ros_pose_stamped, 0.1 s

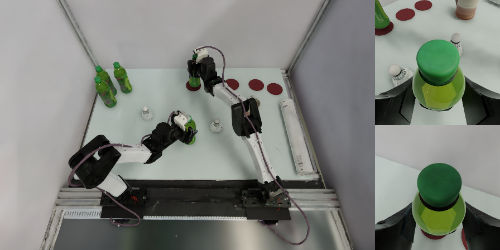R 663 -4 134, 89 39 -22, 40 -92 -1, 66. L 297 17 120, 70 -68 -21, -69 -72 0, 66. Camera -178 4 939, 51 3 -86, 1 -100 -2
right_pose: {position: {x: 0.6627, y: -0.0044, z: 0.1337}, orientation: {x: -0.764, y: -0.157, z: -0.611, w: 0.132}}
right_gripper: {position: 0.0656}
left_pose: {position: {x: 0.2974, y: 0.0174, z: 0.1198}, orientation: {x: 0.722, y: -0.292, z: 0.582, w: 0.234}}
left_gripper: {position: 0.0656}

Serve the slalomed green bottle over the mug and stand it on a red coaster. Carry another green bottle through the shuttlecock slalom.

right_pose: {position: {x: 0.6619, y: 0.0025, z: 0.1236}, orientation: {x: -0.760, y: -0.165, z: -0.614, w: 0.135}}
right_gripper: {position: 0.0243}
left_gripper: {position: 0.0244}
